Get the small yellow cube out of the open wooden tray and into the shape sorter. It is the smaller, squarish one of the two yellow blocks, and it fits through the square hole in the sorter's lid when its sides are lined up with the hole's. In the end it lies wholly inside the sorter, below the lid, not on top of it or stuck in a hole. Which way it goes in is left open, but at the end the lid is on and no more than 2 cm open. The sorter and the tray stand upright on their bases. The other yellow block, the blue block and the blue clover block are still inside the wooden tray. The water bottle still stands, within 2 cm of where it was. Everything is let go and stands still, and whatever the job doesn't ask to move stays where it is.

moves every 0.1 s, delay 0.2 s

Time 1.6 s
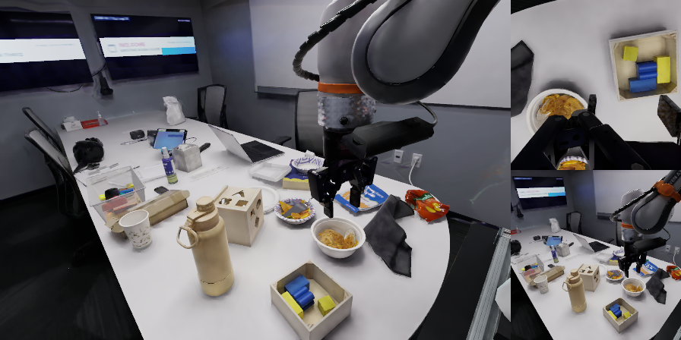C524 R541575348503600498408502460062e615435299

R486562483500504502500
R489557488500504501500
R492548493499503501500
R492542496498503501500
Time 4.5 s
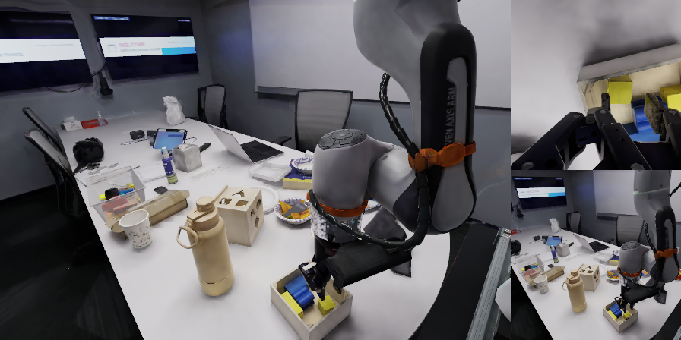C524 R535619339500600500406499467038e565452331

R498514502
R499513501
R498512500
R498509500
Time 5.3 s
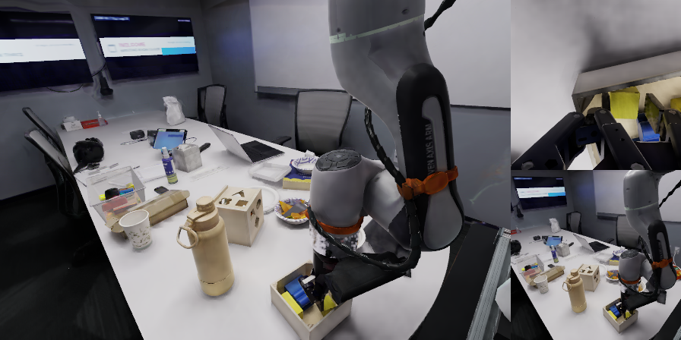C524 R535628339500600499406500466038e555460330

R499509501
R499508501
R499506501
R499503501
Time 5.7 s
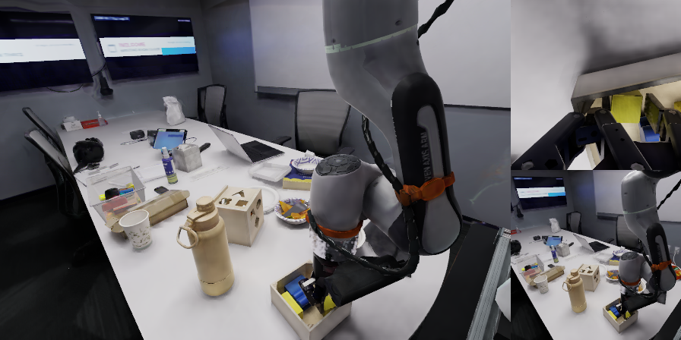C524 R535630339500600499406500466038e553462330

R499502500
hold
hold
hold
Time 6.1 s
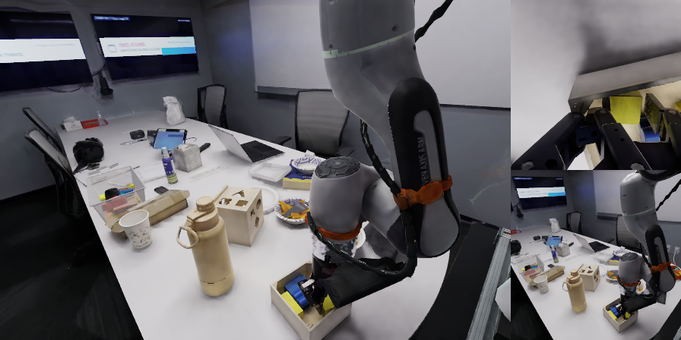C524 R534631340500600500406500467038e552463330

hold
hold
hold
R502500500
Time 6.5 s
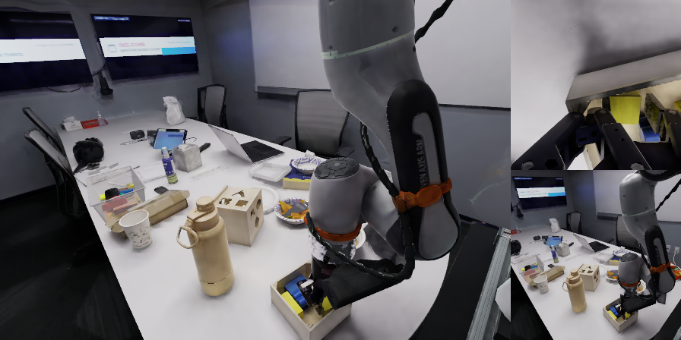C524 R534631340500600500405500468038e552464329

R502500500500500499462
R502500500500500499462
R502500500500500499466
R501499499500500500471
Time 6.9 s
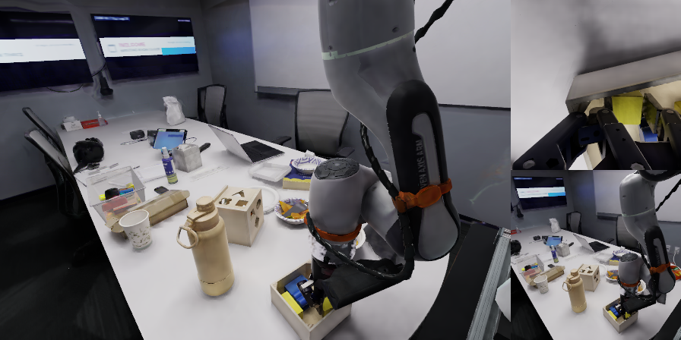C524 R534631340500600500405500467032e552464329

R501499499500500500471
R501499499500500500471
R501499499
R501499499
R501499499
R501499499
R501496497
R501492495
R501484494
R499476494
R498461496
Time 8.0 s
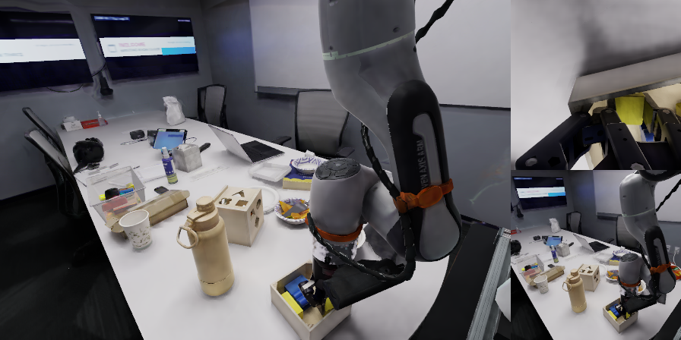C524 R535631339500600500406500467030e552463329

R497449499
R495432505501495500490
R495419511501490500490
R491410525502484501490
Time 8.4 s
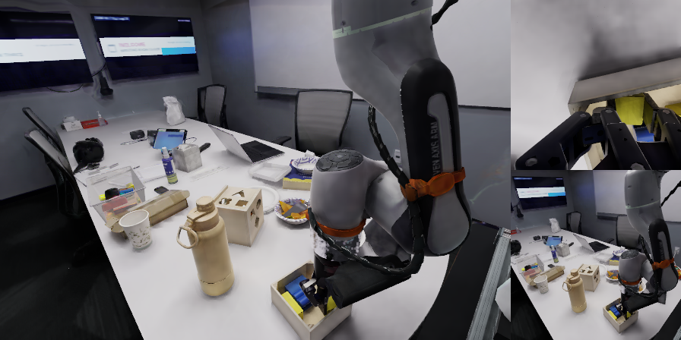C524 R534625336501600499406500467030e559457329

R489405539503480501490e599444451
R483413554504476500490e576458446
R475419563504473500490e554471451
R462434571503471500490e532485479
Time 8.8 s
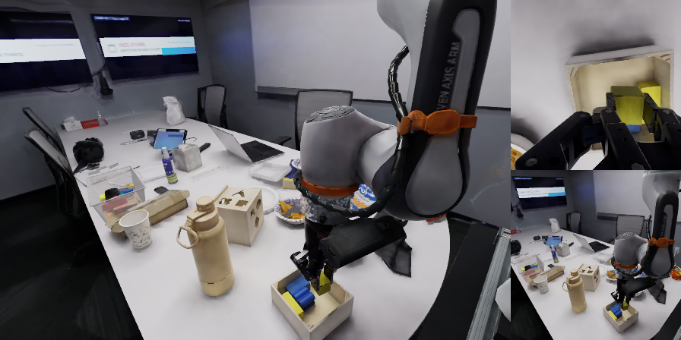C524 R530606339500600497410498456030e580443330

R451448577502472501490
R447467581501474500490
R447484581500476500490
R445494580499477499490e477526563
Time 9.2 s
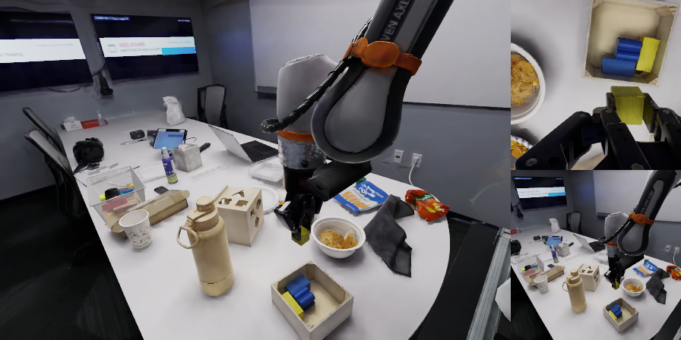C524 R521589357500600500425500434030e591438323

R444500581499477499490e474532568
R445501580500478499490
R445500579500479499490
R449500572500481499490
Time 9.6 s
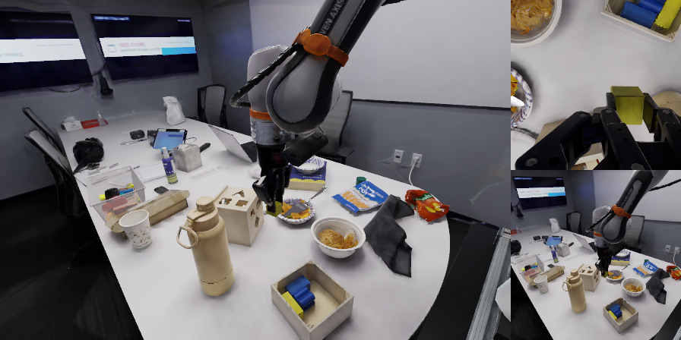C524 R508585378499600500443499418030e586443335

R453499568501483499490
R460502562501486499490
R466505558502489499490
R474510549502493498490
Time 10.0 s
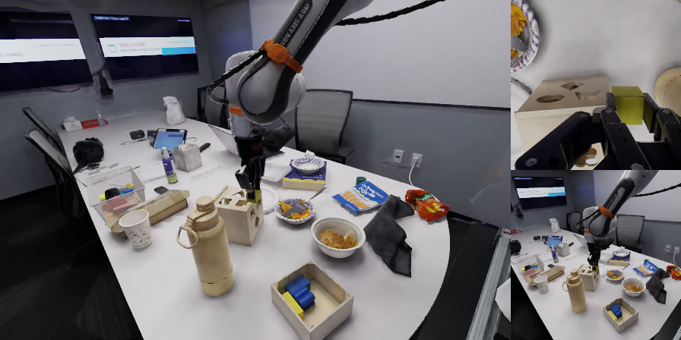C524 R495585394499600498460498408030e580451348

R480514543503497498490
R487514533503499498490
R491513527503499498490
R495506521503500498490
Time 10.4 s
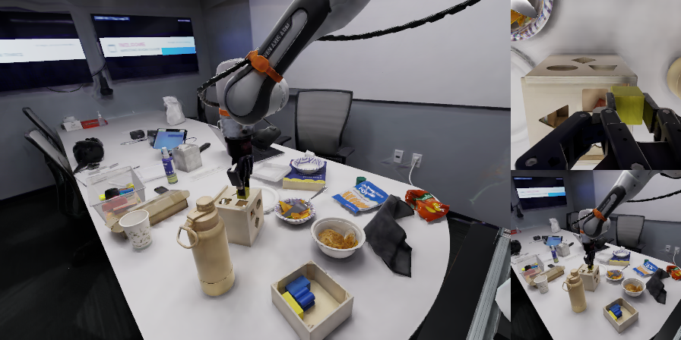C524 R488589403498600497467497406030e576459356

R496500520504500498490
R497495519505500498490
R498493519505500498490
R499493518505500498490
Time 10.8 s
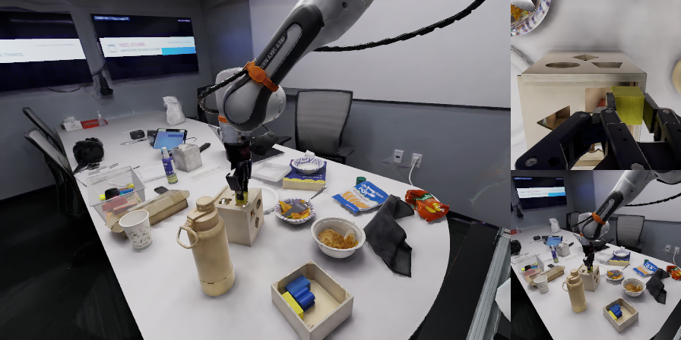C524 R486593405498600496467495406030e575463359

R500494518505500498490
R500495515504501498490
R500497509502501498490
R499499504
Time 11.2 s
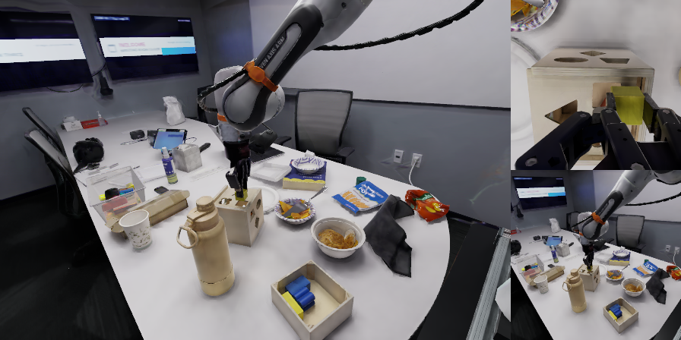C524 R486592408499600498468498405030e574463359

hold
hold
hold
hold
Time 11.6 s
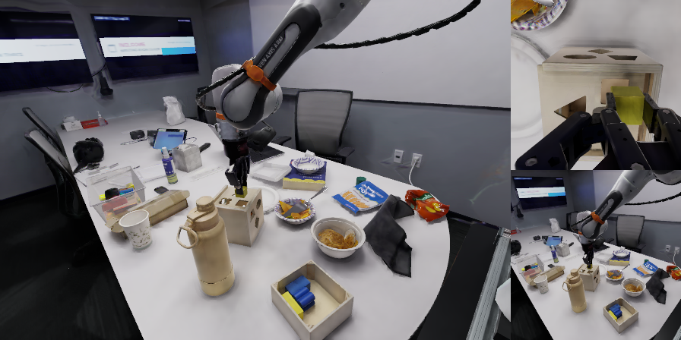C524 R486591410501600500468500405030e574463359

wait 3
R496504505
R492510510501500498490
R493515510
R493518507
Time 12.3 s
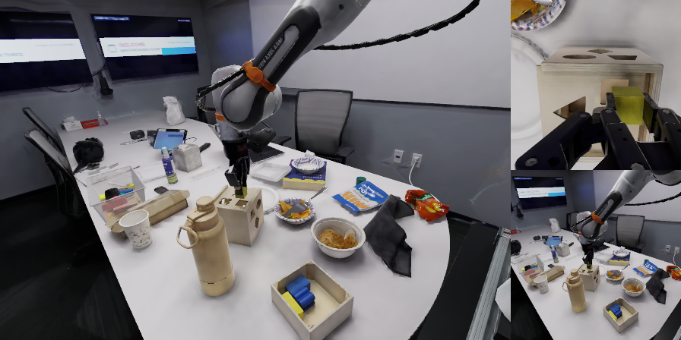C524 R485592410501600500467500405030e573464360

R495518503
R497515501
R497512501
R497510502
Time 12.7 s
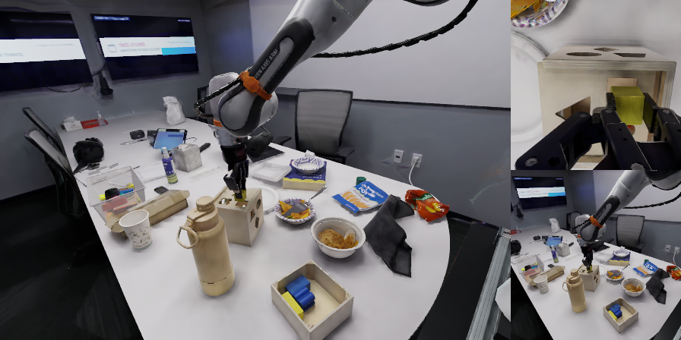C524 R484596412503600500467501405030e571468361

R497508502
R497507502
R498507501
R499506500
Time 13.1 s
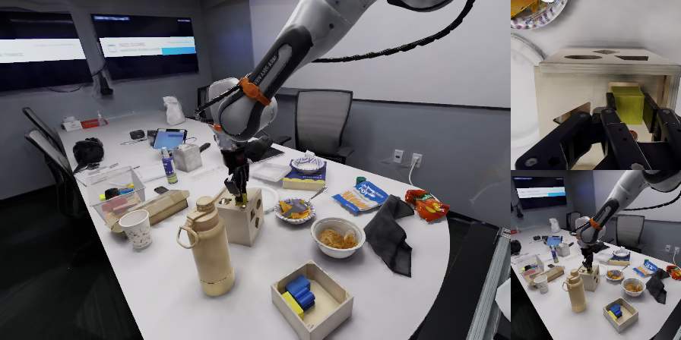C524 R485599412504600500467501405030e570470362

R498505500
R497503500
R497502500
R497502500
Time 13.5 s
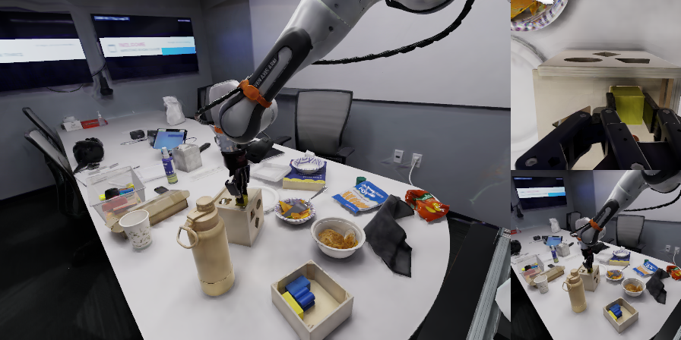C524 R485600412504600500467501405030e570470362

R497502500
R498502500
hold
hold
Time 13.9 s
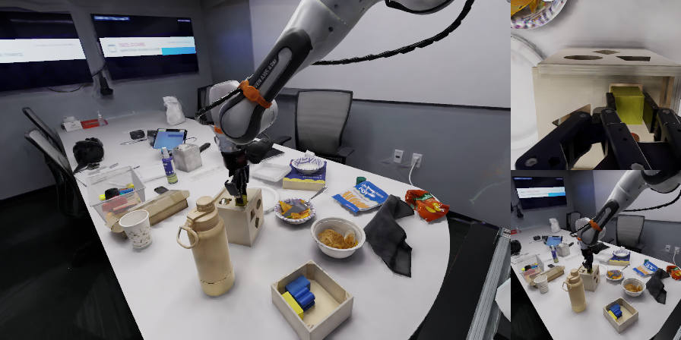C524 R484601412503600500467501405030e570470362

hold
hold
hold
R501498500
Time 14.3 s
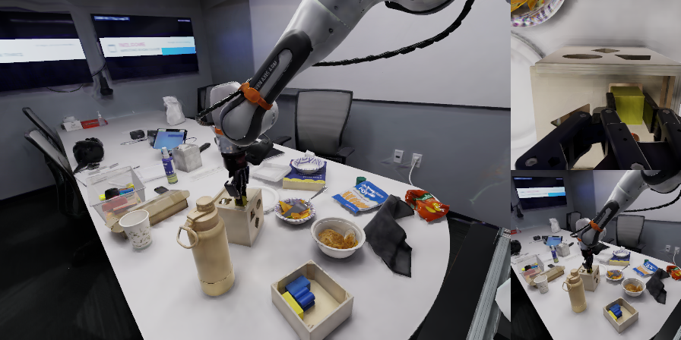C524 R484601412502600500467501405030e569471363

R501498500
R501498500
R502499500
R502500500
R502501500
R502502500
R501501499500500500514
R501501499500500500512
R501501499500500500512
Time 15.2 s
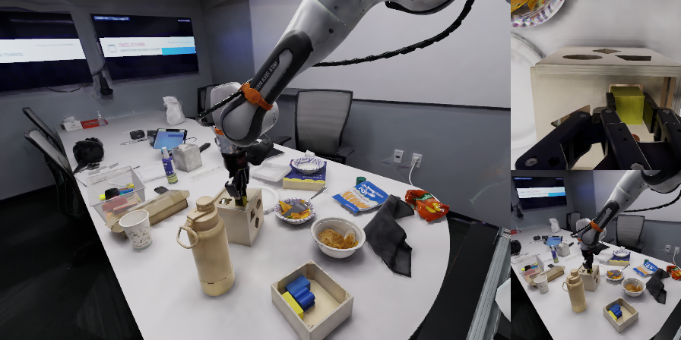C524 R484601412502600501467501405030e569471363

R501500500500500500505
hold
hold
hold
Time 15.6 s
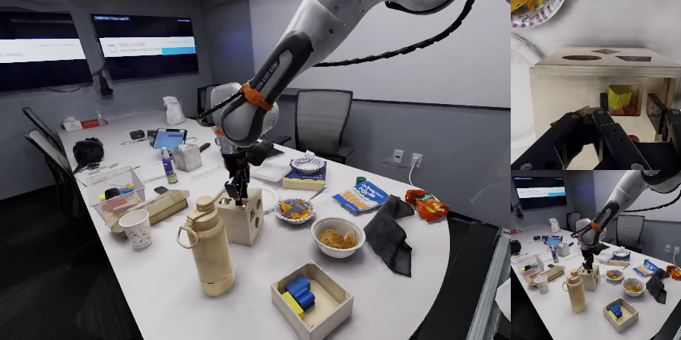C524 R484602412502600501467501405042e569471363

hold
hold
hold
hold
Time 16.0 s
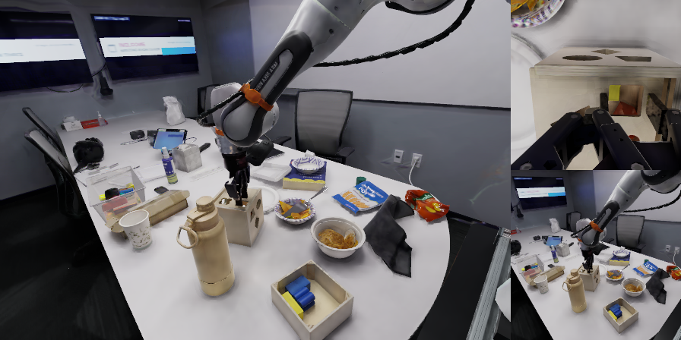C524 R485602412502600501467501405042e570470362

R500497500
R500494500
R500486500
R501479499
R501467498499500500540
R502458496498500499540
R504453494497500499540
R504451492496500499533
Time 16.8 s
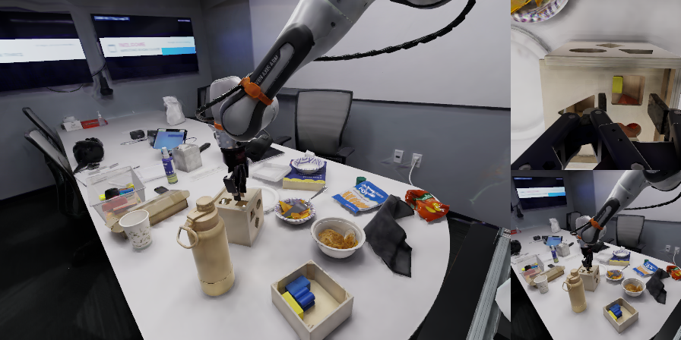C524 R484596413501600503468503405050e571468361

R505456491496500499524
R505462490496499499514
R505472490495499499500
R504480490495499499500
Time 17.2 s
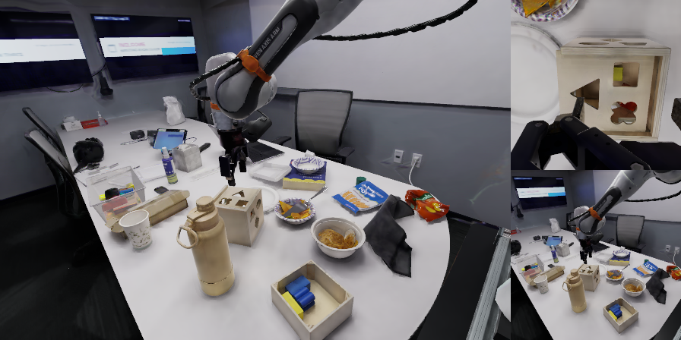C524 R483583414501600504466505406086e574462358

R503489490495499500500
R503494491495499500500
R502497491495498500500
R502498491495498500500
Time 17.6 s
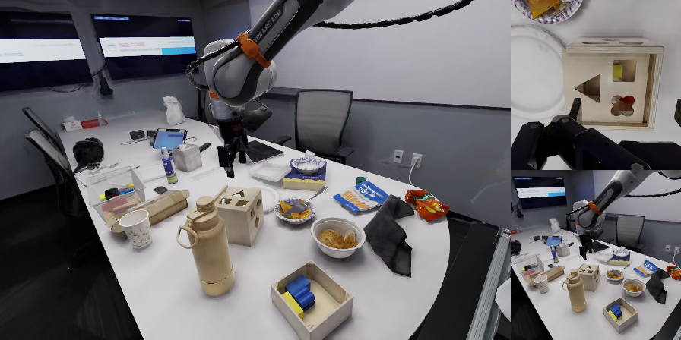C524 R484577414502600505466505406088e575459356

R501497491495498500500
R501497491495499500500
R501497493496499500500
R501497496
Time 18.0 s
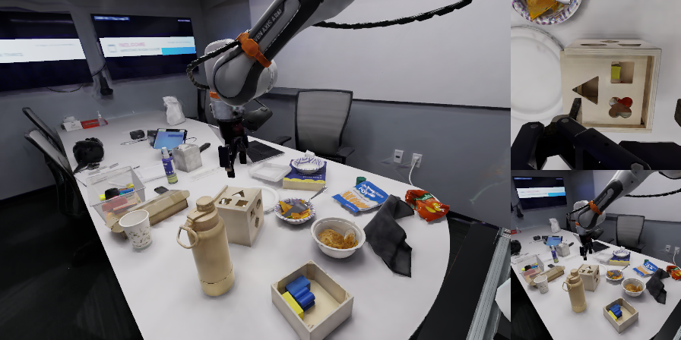C524 R484577413502600503466504406088e575459356

R500498499
hold
hold
hold
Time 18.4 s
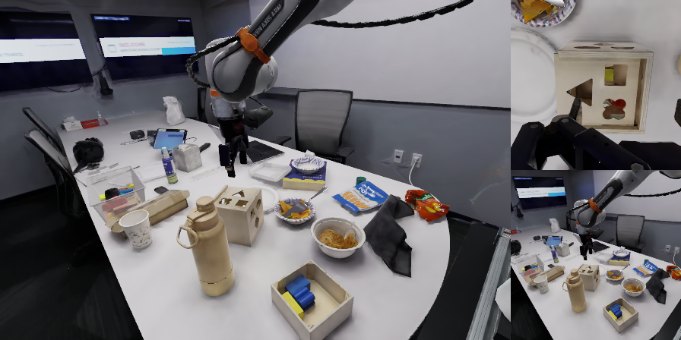C524 R485576412502600500467501406088e576459356

hold
hold
hold
hold
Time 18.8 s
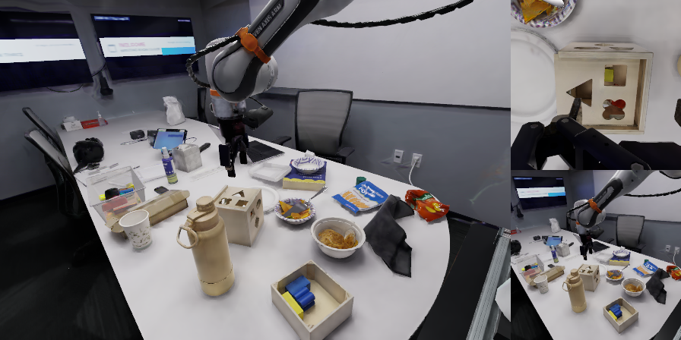C524 R485576412502600500467501405088e576459356

hold
hold
hold
hold
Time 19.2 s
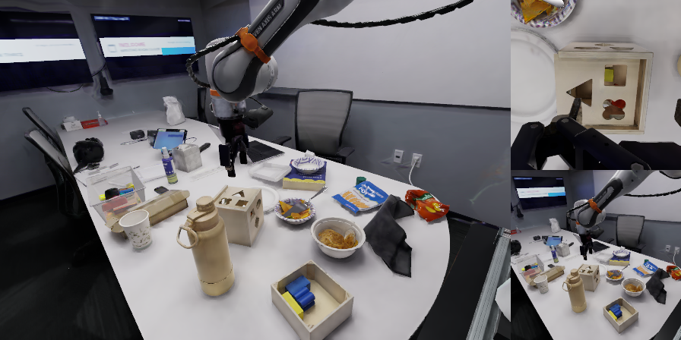C524 R485576412502600500467501406088e576459356

hold
hold
hold
hold
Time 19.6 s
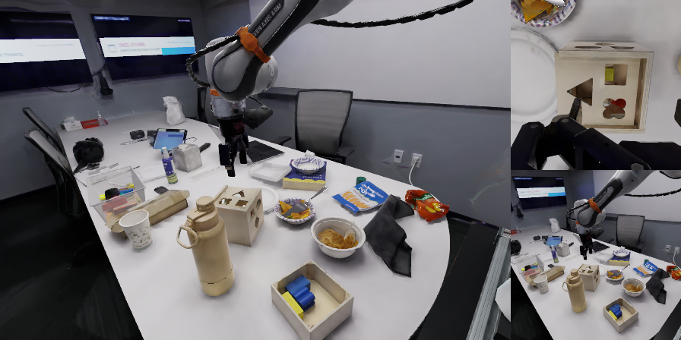C524 R485576412502600500467501406088e576459356

done
